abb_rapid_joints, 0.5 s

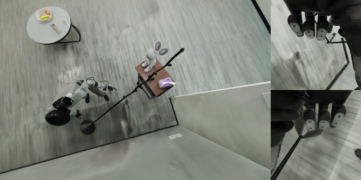R joints -15 -38 19 16 32 25 -33, 75 -204 482, 30 60 -74, -9 79 61, 91, tips -27 -51 133, -35 -166 122, -3 -86 84, 11 -90 81, 23 -97 75. L joints -2 10 12 33 -50 -11 4, 30 333 577, 97 -1 -24, -18 61 -77, 93, tips -9 46 137, -17 165 129, 9 90 84, 21 93 81, 32 98 73. Camera 319 517 1760, -13 8 -99, 51 86 0
T_ROB_R: MoveAbsJ [-15.3,-37.7,19.5,16.4,32.2,25.3,-32.6], vmax, fine, tool0;
T_ROB_R: g_MoveTo 91.0;
T_ROB_R: Set_thumb [-26.6,-50.8,132.7];
T_ROB_R: Set_index [-34.6,-165.6,121.9];
T_ROB_R: Set_middle [-2.7,-86.1,83.5];
T_ROB_R: Set_ring [10.5,-90.4,81.2];
T_ROB_R: Set_little [23.0,-97.3,75.2];
T_ROB_L: MoveAbsJ [-2.3,10.0,12.5,33.0,-50.2,-11.2,3.6], vmax, fine, tool0;
T_ROB_L: g_MoveTo 93.0;
T_ROB_L: Set_thumb [-8.6,46.2,136.9];
T_ROB_L: Set_index [-17.5,165.2,129.4];
T_ROB_L: Set_middle [8.6,89.9,84.0];
T_ROB_L: Set_ring [21.3,92.8,80.7];
T_ROB_L: Set_little [31.6,98.0,72.6];

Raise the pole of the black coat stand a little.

T_ROB_R: MoveAbsJ [-26.2,-41.8,26.0,7.9,21.1,34.0,-41.5], vmax, fine, tool0;
T_ROB_L: MoveAbsJ [-10.1,7.2,13.0,28.7,-52.5,-13.6,3.3], vmax, fine, tool0;
